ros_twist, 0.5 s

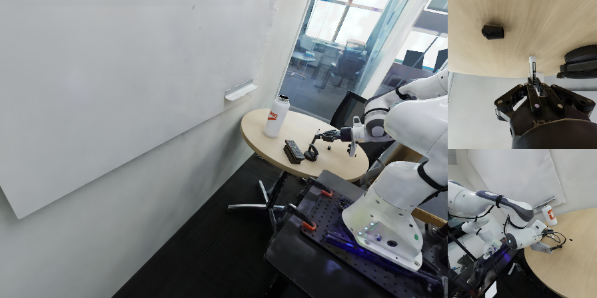R 503 313 75, -8 86 -51, -100 -10 0, 16. Camera -687 171 581, 72 43 -55, 60 -77 19

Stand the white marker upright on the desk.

twist: {linear: {x: 0.000, y: 0.000, z: 0.004}, angular: {x: 0.01, y: -0.01, z: 0.00}}
gripper: {position: 0.040}
